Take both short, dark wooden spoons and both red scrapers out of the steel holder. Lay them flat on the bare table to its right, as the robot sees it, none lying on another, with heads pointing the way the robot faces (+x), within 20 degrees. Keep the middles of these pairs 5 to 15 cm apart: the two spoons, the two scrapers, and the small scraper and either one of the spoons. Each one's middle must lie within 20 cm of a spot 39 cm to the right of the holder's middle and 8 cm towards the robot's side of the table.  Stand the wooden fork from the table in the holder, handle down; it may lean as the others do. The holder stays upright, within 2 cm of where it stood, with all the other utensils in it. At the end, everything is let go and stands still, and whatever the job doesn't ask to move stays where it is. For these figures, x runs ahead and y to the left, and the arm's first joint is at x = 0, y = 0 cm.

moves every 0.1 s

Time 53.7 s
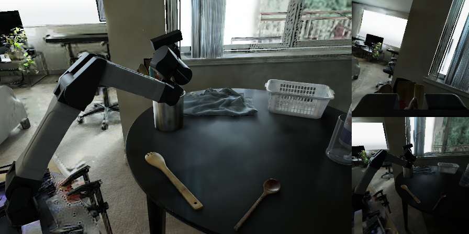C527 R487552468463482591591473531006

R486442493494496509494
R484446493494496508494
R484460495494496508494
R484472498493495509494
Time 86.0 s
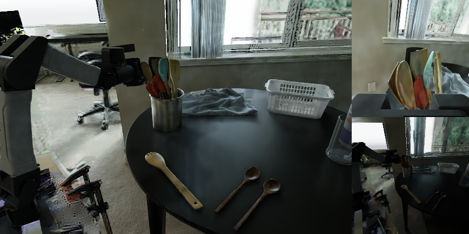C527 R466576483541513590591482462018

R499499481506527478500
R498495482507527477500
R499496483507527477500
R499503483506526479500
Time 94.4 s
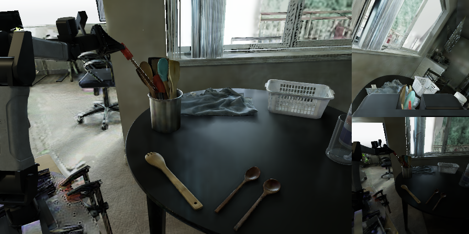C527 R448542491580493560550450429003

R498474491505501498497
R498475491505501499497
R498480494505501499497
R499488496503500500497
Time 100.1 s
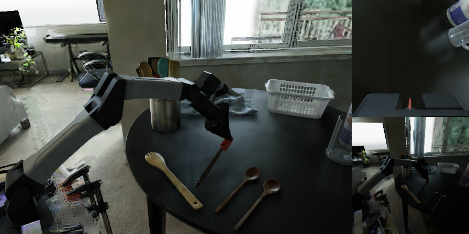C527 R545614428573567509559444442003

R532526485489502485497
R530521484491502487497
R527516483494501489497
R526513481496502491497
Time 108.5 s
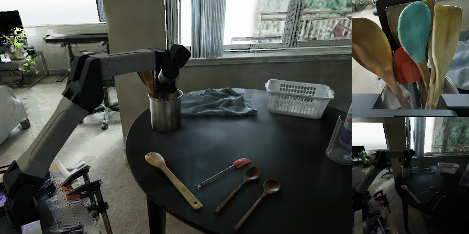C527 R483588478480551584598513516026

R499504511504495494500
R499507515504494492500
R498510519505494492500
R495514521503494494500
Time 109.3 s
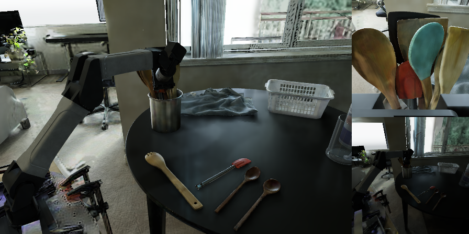C527 R482586486479547586597502523026

R499528516
R499528514
R500526511
R501524509
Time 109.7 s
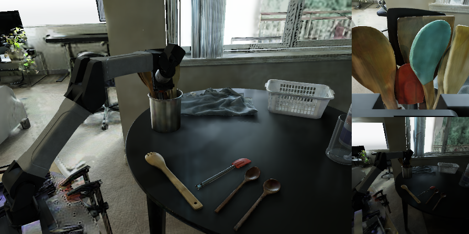C527 R481588488478547585597501524026

R502522508
R502522507
R501522507
R501523506497500502500
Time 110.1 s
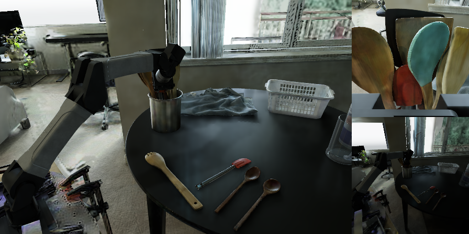C527 R481589489479547586597500524026

R500522504497500502500
R499516502
R500505501
R500498500
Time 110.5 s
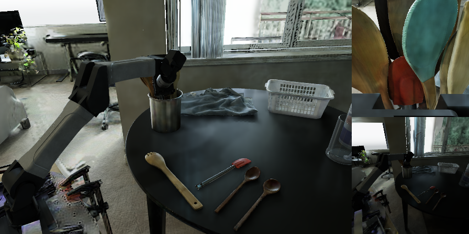C527 R481595490478549584597503524026

R500497500
R500497500
R500497500
R500497500
R500497500
R500497500
R500497500
R500497500
R500497500
R500498500
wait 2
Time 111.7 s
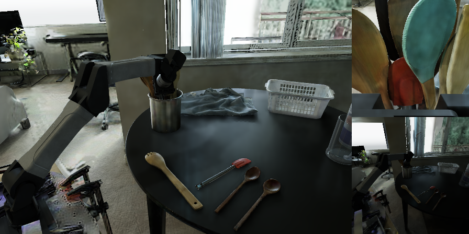C527 R481594490478549584597503524026

R499500499500500500474
R500500499500500500474
R500500499500500500487
R500500499500500500489
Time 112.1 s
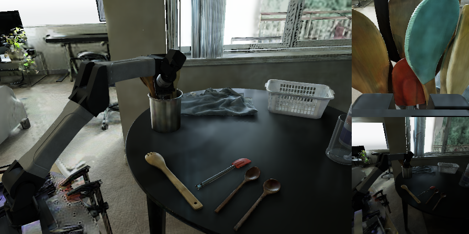C527 R481594490478549584597503524011

R500500499500500500489
R500500499500500500489
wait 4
R500494500502500500490
R500488500504500501490
R500477500508500502490
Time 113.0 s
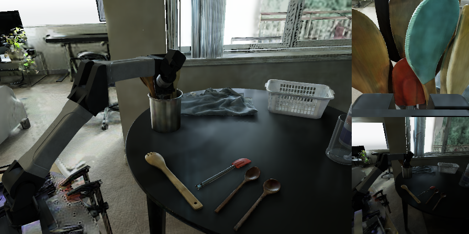C527 R481594490478548585597502524011

R499466500511500503490
R497453502515499504490
R499441503519499504490
R500431503522499503490
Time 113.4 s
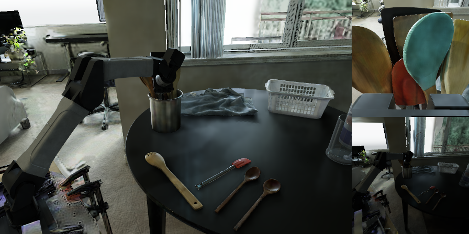C527 R480589490477540589597506523011

R502424503524499502490
R504420502524499501490
R504418502523499501490
R503418501519498501490
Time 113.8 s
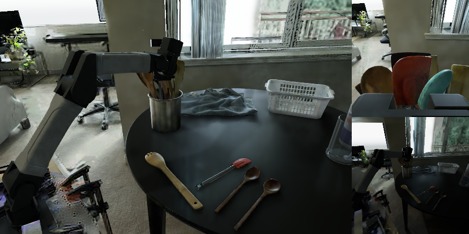C527 R481572491477522595597505523011

R501420499516498501490
R501425498512499500490
R501433497510499500490
R501453496507499500490
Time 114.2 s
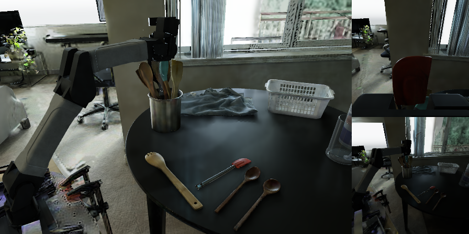C527 R481550492477509597597499524011

R501475497503499503490
R502498498499499505490
R504504498498500504490
R504505499498500503490
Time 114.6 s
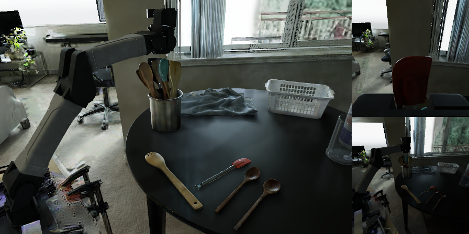C527 R480545492476507597597500524011

R505505499498500503490
R505505499
R505504499
R505506499
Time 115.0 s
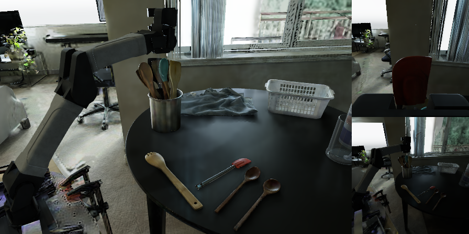C527 R481545491476507597597501524011

R504507500
R502505501
R500502501
R498499500
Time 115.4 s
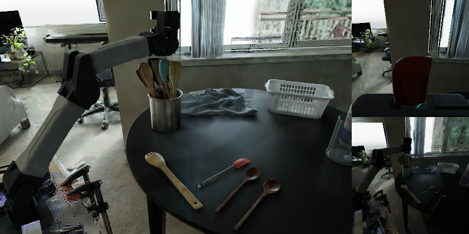C527 R482547491476508597597504524011

R498496500
R498496500
R498496500
R498496500
R498496500
R499496500
R499497500
R499497500
R499497500
R500497499
R500497499
R499497499
R499498500
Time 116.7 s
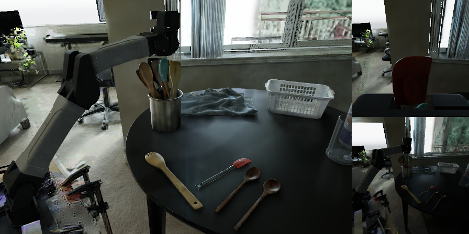C527 R482547491476508597597503524011

R499498499
R499497499
R499497499
R499496499
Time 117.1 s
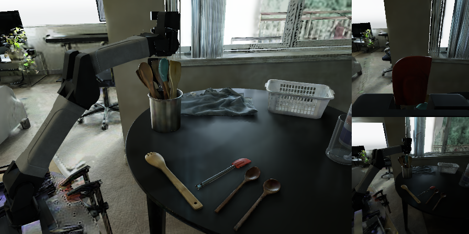C527 R482548491476508597597503524011

R499496499
R499489493499502500490
R498482487498504500490
R501473473494510501490
R505467462491515502490
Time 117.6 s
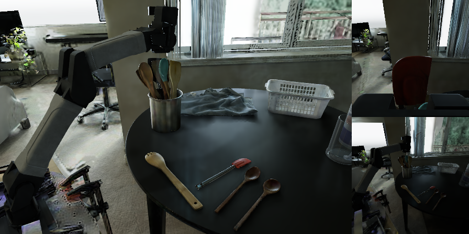C527 R480544489478510597597505522011

R519477453489520502490
R530489449487524502490
R539515449484525504490
R543539452482525506490
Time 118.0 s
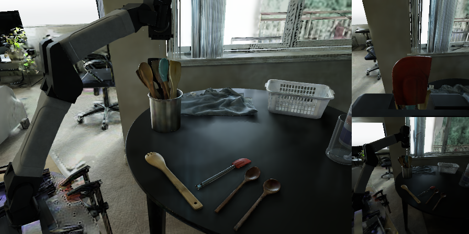C527 R487533472500517599600505499011

R545562455480524509490
R545573457480523509490
R545572457481522508490
R543564456482522505490
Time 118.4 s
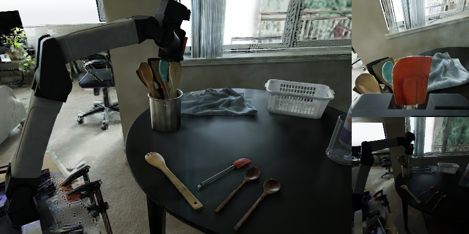C527 R499553459519536591596513475011

R542555455484521503490
R540551454484521502490
R540550454485521501490
R541551454484521501490
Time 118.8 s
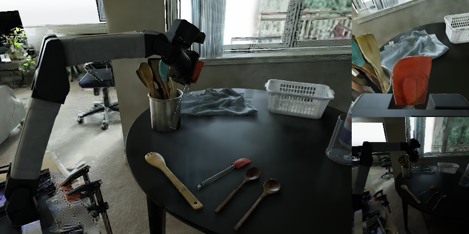C527 R509569445534551579588513454011

R542552454484521502490
R544552454484521502490
R544561454484521503490
R544575453483521506490
